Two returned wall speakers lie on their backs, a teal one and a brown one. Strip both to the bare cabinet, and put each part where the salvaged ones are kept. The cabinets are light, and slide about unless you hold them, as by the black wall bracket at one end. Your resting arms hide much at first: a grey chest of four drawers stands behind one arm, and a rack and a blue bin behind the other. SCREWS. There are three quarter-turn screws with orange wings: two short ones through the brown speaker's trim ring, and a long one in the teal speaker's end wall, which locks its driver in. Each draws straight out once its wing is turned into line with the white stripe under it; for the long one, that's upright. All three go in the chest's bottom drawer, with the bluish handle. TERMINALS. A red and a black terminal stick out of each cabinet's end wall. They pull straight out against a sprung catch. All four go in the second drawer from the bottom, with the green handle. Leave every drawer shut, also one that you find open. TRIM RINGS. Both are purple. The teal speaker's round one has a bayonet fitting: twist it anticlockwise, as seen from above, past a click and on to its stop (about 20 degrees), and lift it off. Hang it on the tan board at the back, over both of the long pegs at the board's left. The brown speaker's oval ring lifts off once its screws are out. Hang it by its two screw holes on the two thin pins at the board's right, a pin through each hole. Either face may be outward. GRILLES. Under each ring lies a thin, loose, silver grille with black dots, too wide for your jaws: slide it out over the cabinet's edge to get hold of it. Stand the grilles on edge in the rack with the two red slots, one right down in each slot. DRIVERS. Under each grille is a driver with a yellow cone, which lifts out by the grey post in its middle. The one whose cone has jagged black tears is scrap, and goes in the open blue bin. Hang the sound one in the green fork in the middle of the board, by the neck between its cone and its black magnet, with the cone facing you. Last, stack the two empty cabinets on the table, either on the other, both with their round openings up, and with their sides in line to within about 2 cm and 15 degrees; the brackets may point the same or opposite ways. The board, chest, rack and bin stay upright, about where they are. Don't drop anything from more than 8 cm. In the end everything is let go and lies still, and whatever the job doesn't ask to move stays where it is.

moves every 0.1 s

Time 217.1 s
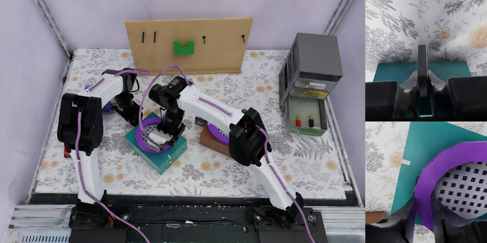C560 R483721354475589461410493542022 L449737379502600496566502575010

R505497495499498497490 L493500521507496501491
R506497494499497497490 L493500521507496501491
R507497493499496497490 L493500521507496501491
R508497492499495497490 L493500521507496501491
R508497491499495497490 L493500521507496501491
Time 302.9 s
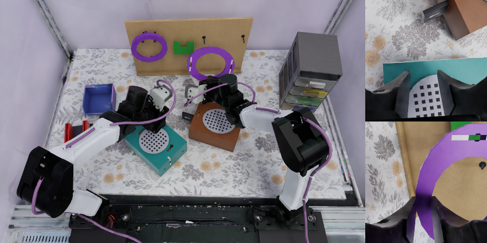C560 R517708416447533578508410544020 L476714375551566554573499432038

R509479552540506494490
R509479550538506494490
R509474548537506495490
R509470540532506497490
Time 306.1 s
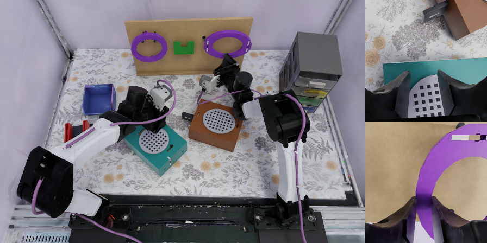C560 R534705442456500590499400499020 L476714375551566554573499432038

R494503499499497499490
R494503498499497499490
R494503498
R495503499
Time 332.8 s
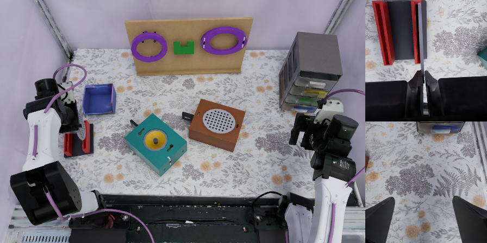C560 R593695353510555583599500487079 L403710362493590543598498520003

L498503502
L500501501
hold
hold
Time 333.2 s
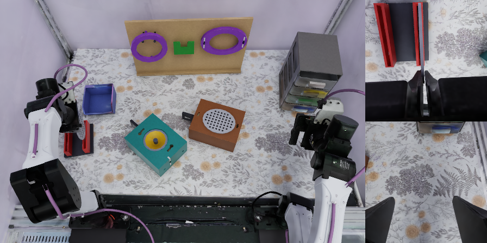C560 R593695353510555583599500487079 L402710363492590543598499519003

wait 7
L498502497
L496506495500501500498
L496505495
L496502498
L495496502503501501498
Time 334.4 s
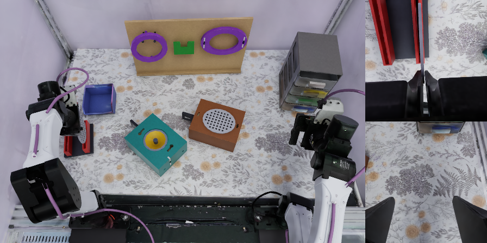C560 R593695353510555583599500487079 L403713361493591540598499518003

L495495503503500500498
L496495502503500500498
L497495503503500500498
L498495503503500500498
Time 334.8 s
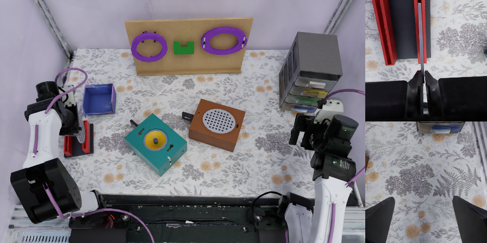C560 R593695353510555583599500487079 L402713361493591541598499518003

L499496503
L499497502
L500499501
L500499501
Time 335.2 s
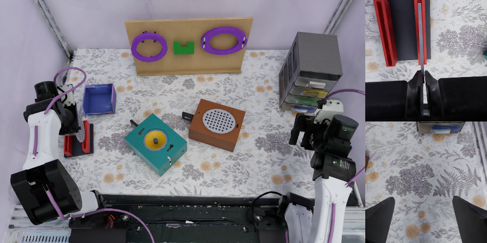C560 R593695353510555583599500487079 L401712361493590542598499518003

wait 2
L499502501
L499505501
L499508501
L499511500
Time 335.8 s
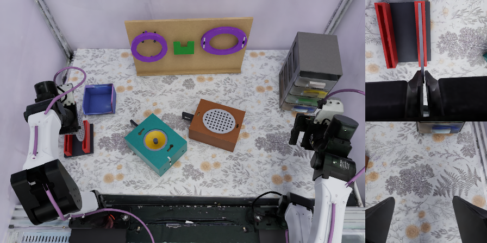C560 R593695353510555583599500487079 L401712362493590544598499518003

L500514499
L500515499
L500512499
L500509499
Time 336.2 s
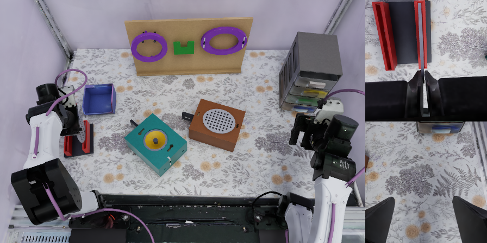C560 R593695353510555583599500487079 L401714362493590544598499518003

L500507499
L500506499
L500507498
L500507498
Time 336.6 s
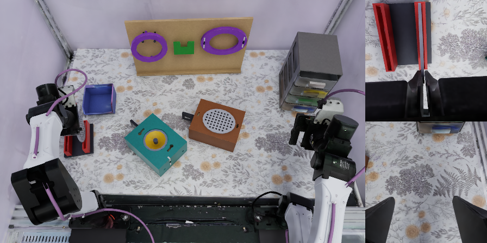C560 R593695353510555583599500487079 L401715362493589544598499518003

L500507498
L500506498
L500504499
L500503499
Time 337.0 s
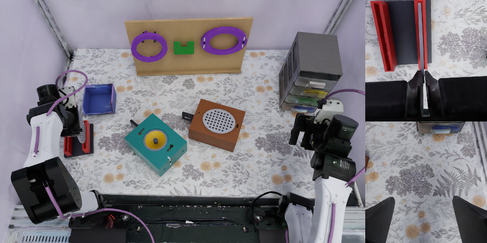C560 R593695353510555583599500487079 L401716362493590543598499518003

hold
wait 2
L500505500
L500511500
L500515500
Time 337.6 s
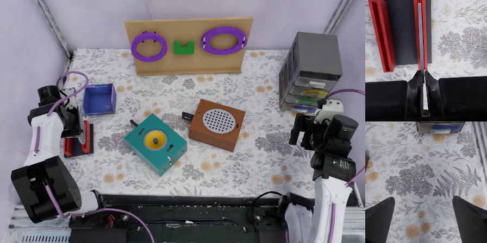C560 R593695353510555583599500487079 L401718361493590542598499518003

L499515501
L499508503
L498503504
L498499504502500501523
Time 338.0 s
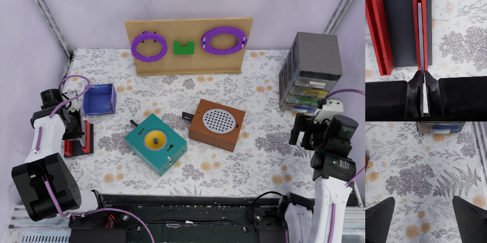C560 R593695353510555583599500487079 L401721361494591542598499518004

L499498502501500501523
L499499501501500501521
hold
hold
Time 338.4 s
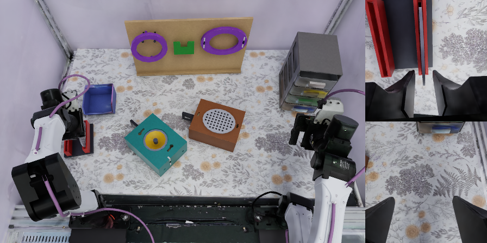C560 R593695353510555583599500487079 L401721362493590543598499518025

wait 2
L501490497499500500500
L502481494497500499500
L503466495498499499500
L503452498
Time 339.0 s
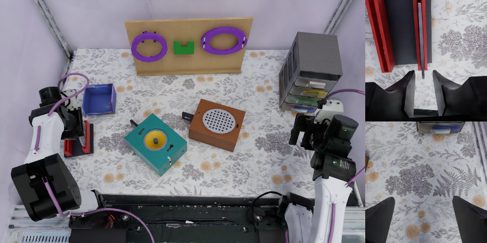C560 R593695353510555583599500487079 L401717362494591541598499518025

L512455504502500501515
L521463505503500500515
L542479509504501499512
L557487514505502499500
